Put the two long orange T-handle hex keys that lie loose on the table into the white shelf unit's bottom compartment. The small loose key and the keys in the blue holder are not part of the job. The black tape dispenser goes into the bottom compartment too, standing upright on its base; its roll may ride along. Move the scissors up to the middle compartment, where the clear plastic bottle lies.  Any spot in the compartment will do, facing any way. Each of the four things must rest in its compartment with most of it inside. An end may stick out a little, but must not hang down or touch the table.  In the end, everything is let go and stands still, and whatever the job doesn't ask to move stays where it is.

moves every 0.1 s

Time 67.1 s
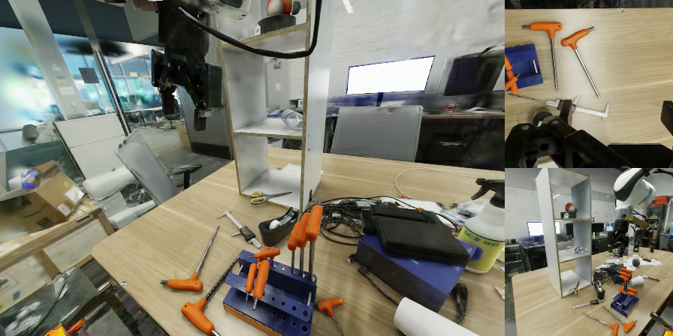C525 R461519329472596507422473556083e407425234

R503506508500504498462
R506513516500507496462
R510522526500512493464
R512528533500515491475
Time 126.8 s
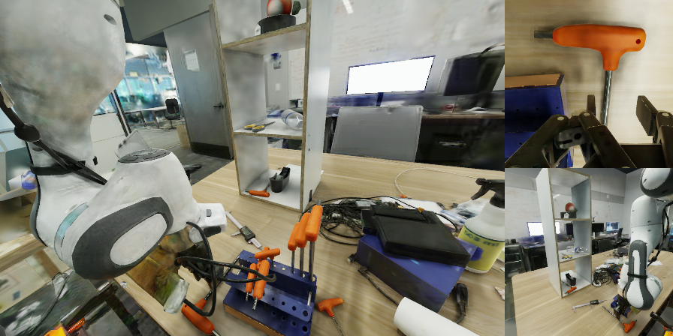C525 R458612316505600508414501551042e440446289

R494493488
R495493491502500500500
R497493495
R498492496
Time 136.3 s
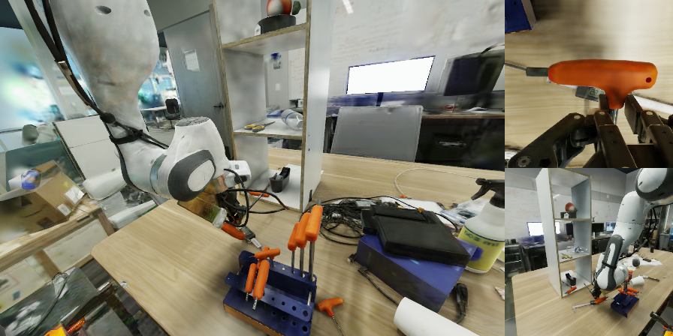C525 R475604360512597521419498558019e438450294

R533520545503503498490
R532520545503503498490
R531520545503502499490
R531520545503502499490
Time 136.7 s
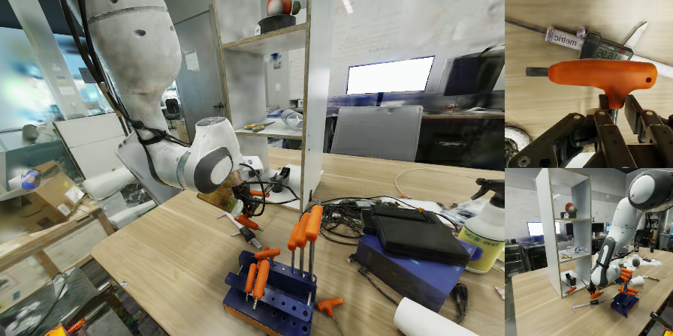C525 R485605371515596523420498560019e441456299

R531520545503502499490
R532520545503502498490
R532521545502502498490
R532521545502502498490
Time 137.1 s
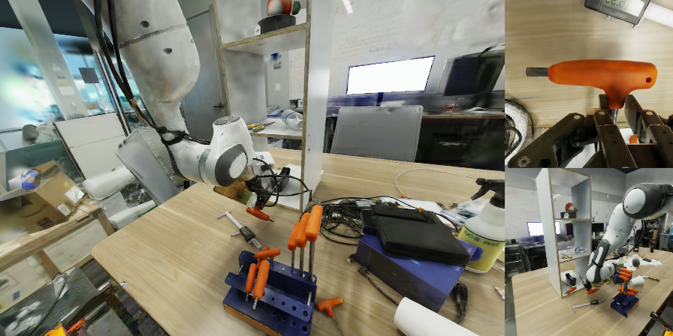C525 R495606382518595525421499561019e444462302

R531521546503502498490
R531521547503502498490
R530521547503502498490
R531522547503502498490
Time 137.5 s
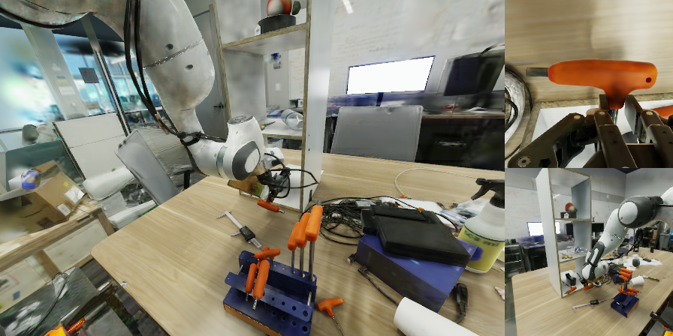C525 R505606393521594527421500562019e446470306

R531522547503502498490
R530522547503502498490
R520522536
R516524532
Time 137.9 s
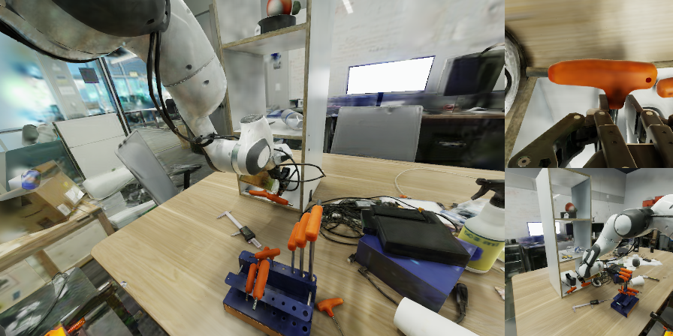C525 R514607402524593529422501562019e449479309

R513526529502501500490
R510530525
R508533521
R504536516
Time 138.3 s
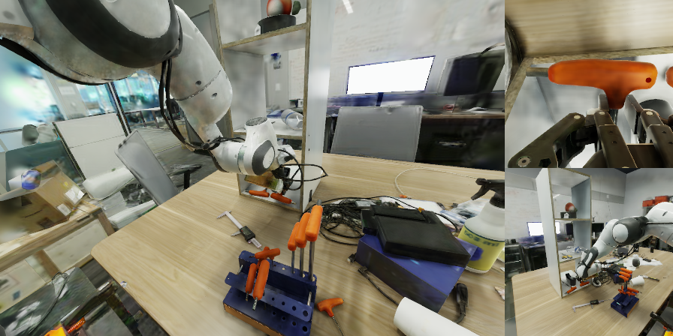C525 R518610407525593529422501562019e450485311

R502536512
R500532510
R499529509
R498527509
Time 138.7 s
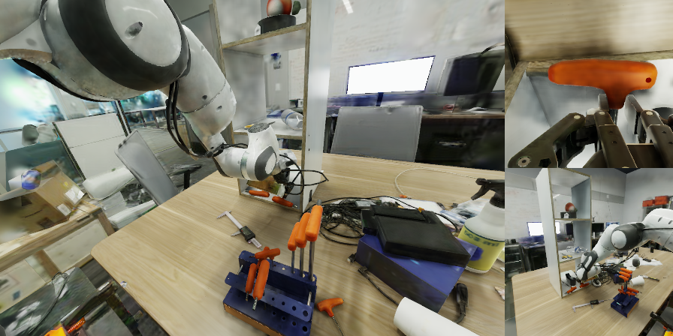C525 R519615409525592529422501562019e451491311

R497526508
R497526508
R496526507
R495527505
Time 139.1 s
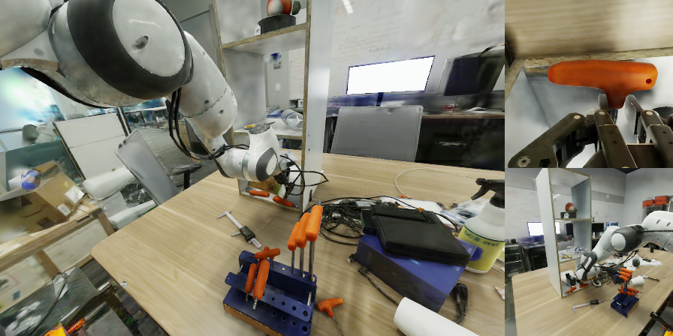C525 R520616410525592529422501562019e451493312

R494527504
R494526503
R493526503
R493526502
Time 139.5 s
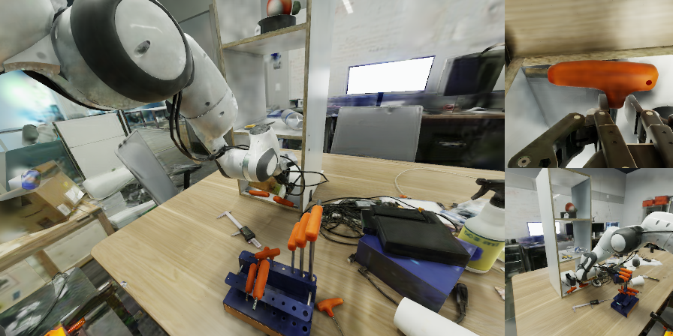C525 R520616410525592530422501563019e451494312

R493525502
R493525501
R492524500
R492524500
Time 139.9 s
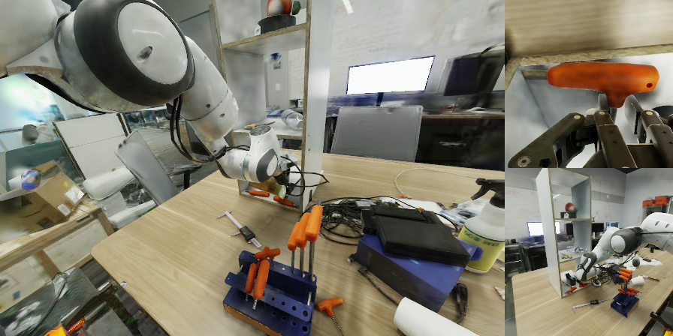C525 R521616411525592530422501563019e451495312

R492523500
R491523500
R491523499
R491523499
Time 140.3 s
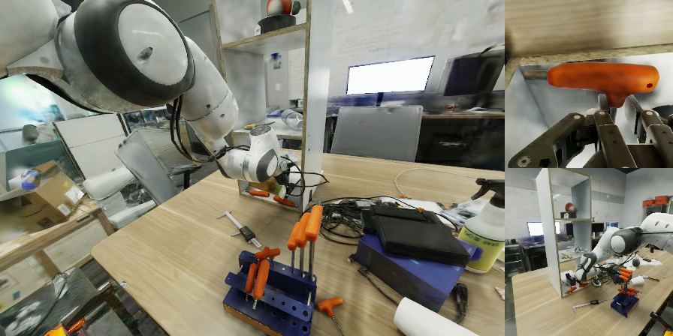C525 R521617411525592530422501563019e451495312

R492514500
R493504501
R493501501
R493498502
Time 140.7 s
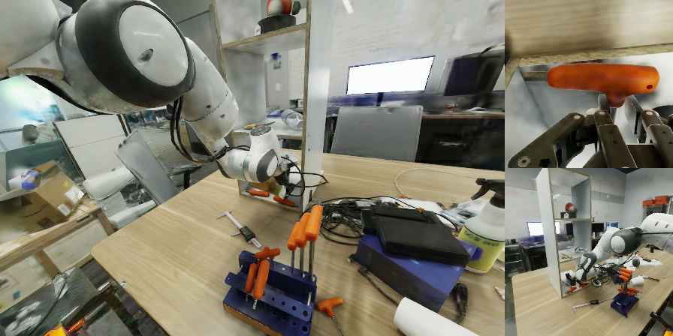C525 R521617411525592530423500563019e451495312

R493498502500500501514
R493498502500500501513
R494498502500500501513
R494499501500499501506
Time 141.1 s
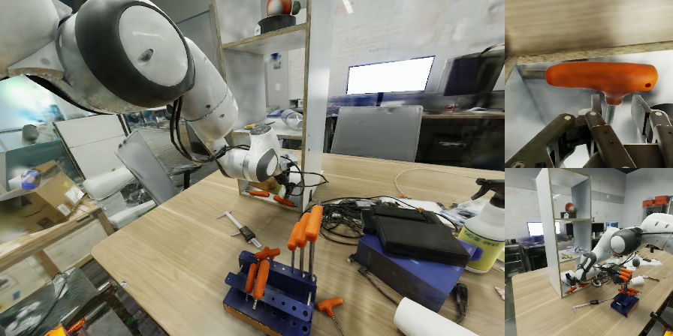C525 R521616412525592530423500564032e451495312

R494500500
R494500499
R494500499
R495500499
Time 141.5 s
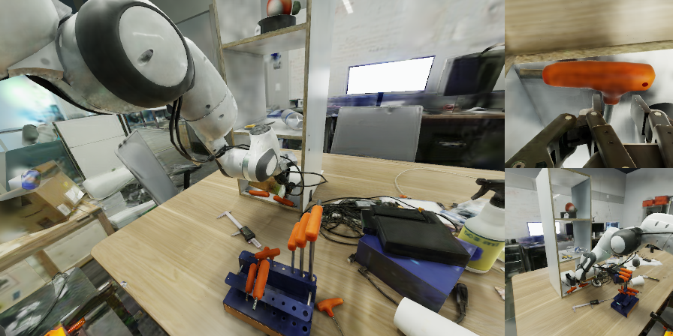C525 R520616412525592531422500563031e451495312

R496500498
R497500497
R498500497
R498490497501500499500
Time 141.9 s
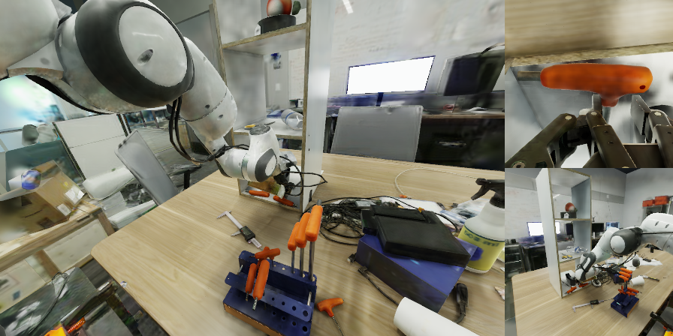C525 R519617412524592530422500563031e451494312

R498481497503501497500
R497472495504501496500
R495467493505501495500
R487470481504501496500
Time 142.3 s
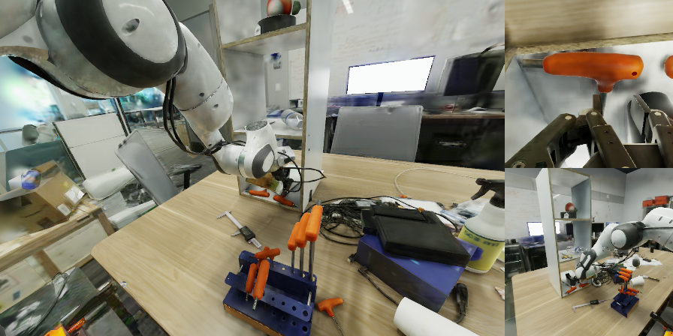C525 R518610412526591533422499563031e449488312

R480474470503501497500
R475479463
R472480459501501498539
R472480459501501498539
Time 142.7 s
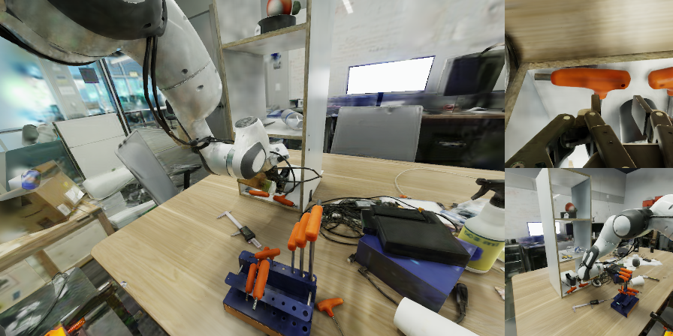C525 R511605403527590534422500562038e446477309

R474480462501501498536
R479482469501502499527
R483483474501502499518
R487485480502502499509
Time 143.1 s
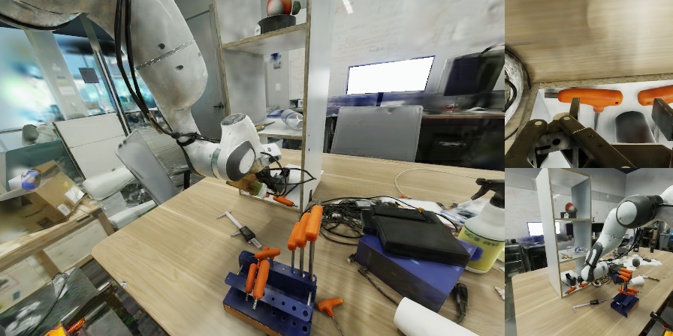C525 R504602394527590533422500562070e442468307

R490487485502502498500
R493489488503501498500
R495491492503501498500
R496491495503502498500
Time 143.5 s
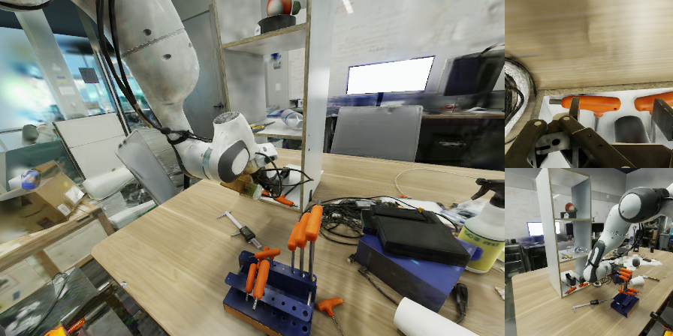C525 R501600389527591533422500562070e441463305

R497492496503501498500
R497491498503501498500
R498491498503501498500
R500492500503502498500
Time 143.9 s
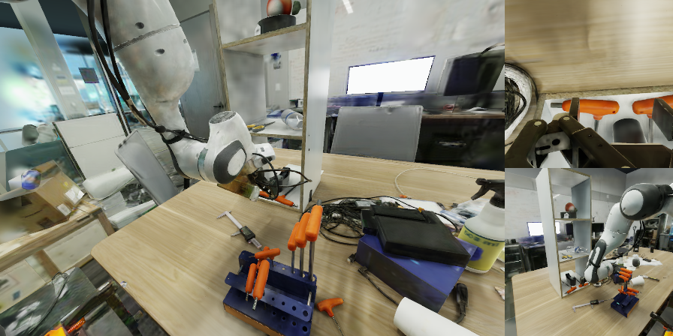C525 R499599387527591533422500562070e440461304

R502493502503502498500
R503494504503502498500
R504494506503501498500
R504495506503501498500
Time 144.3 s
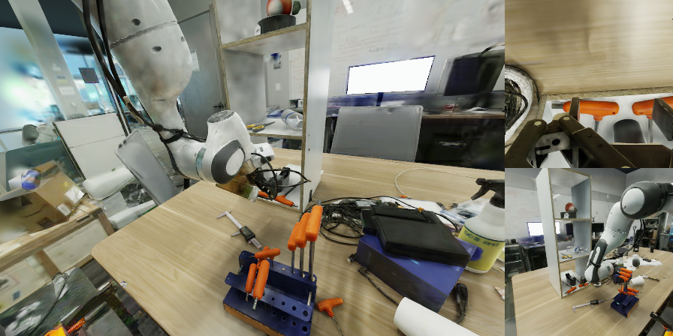C525 R499598386527590533422500562070e439461304

R504495506503501498500
R504496505503501499500
R502498504
R501500503
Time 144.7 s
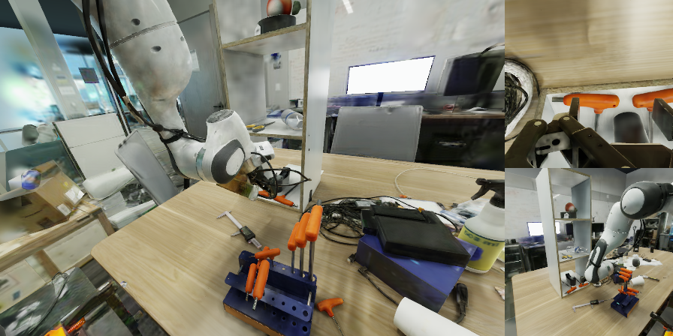C525 R499597387528589535422500563070e439461304

hold
hold
hold
hold
hold
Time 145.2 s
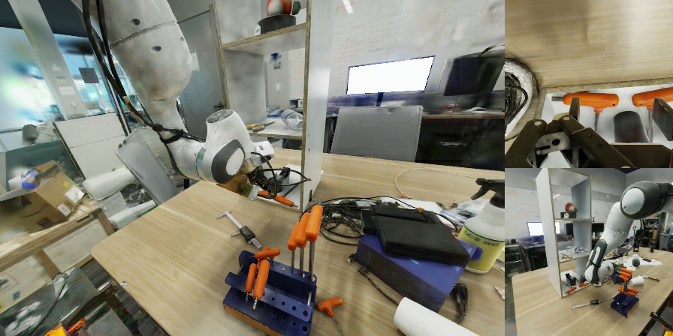C525 R499597387528589535422500563070e439461304

hold
hold
hold
R501501500
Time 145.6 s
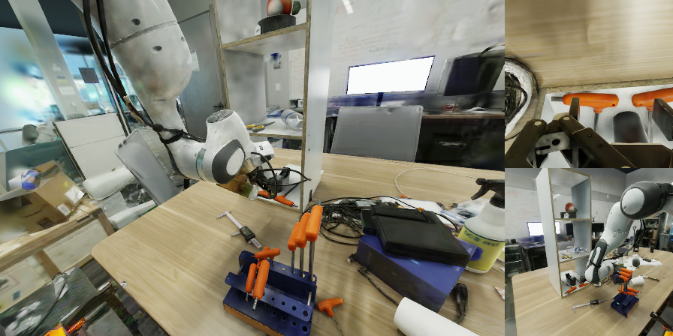C525 R499597387528589535422500563070e439461304

hold
hold
hold
hold
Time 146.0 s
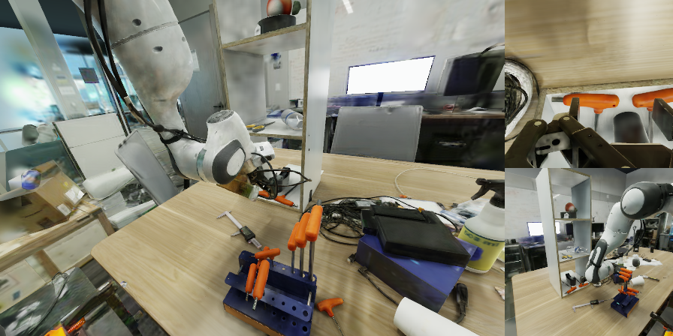C525 R499597387528589535422499563070e440461304

hold
hold
hold
hold
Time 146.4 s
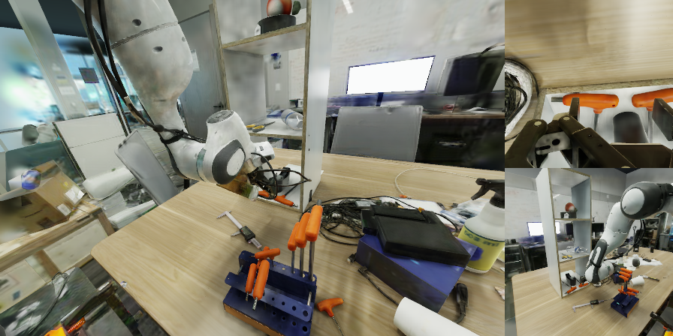C525 R499597387528589535422499563070e440461304

hold
hold
hold
hold
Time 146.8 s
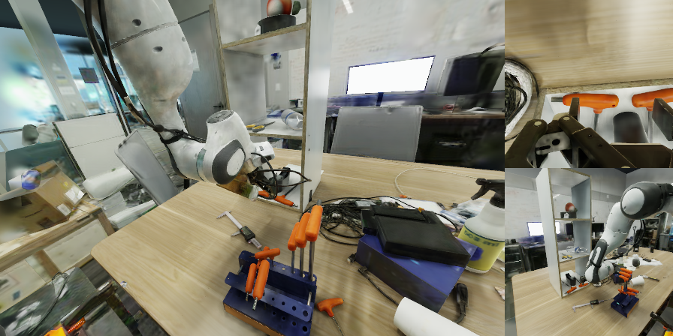C525 R499597387528589535422499563070e440461304

hold
hold
hold
hold
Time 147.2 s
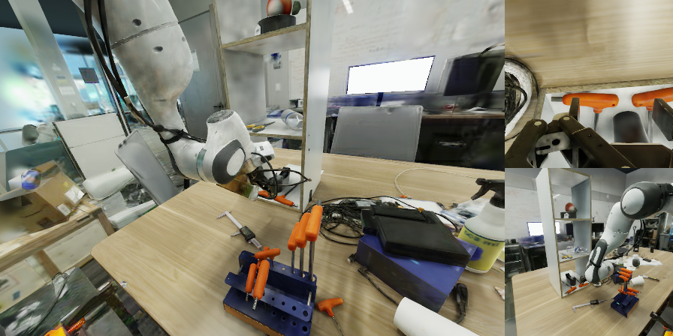C525 R499597387528589536422499563070e440461304

done
